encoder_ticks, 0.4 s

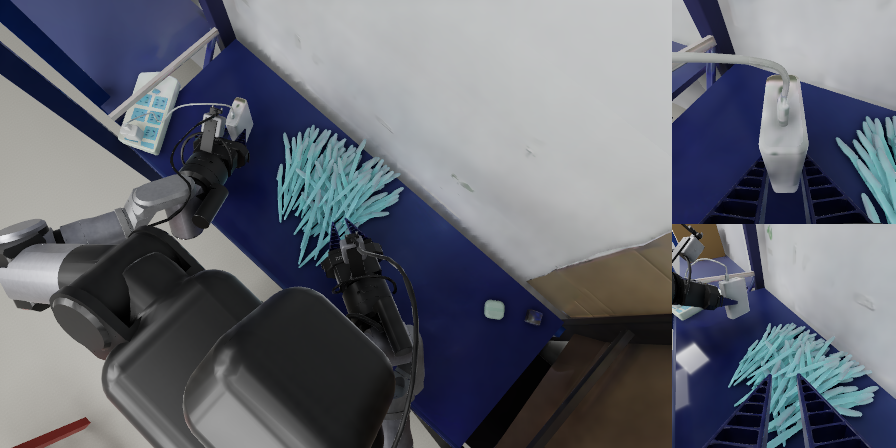R joints -2 -20 41 -124 -31 41 -111, 290 110 166, 45 82 -35, 87 -49 -2, 27. L joints 31 48 -9 -123 -27 44 7, 304 451 93, 77 37 -52, 44 -90 0, 29. Camera 147 -8 1126, 14 13 -98, 67 -74 0
2022,1821,2516,632,1698,2517,788,27,2400,2589,1947,644,1738,2550,2123,29

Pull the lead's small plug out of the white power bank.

1981,1849,2615,727,1655,2416,720,26,2598,2462,2027,663,1468,2173,2068,0
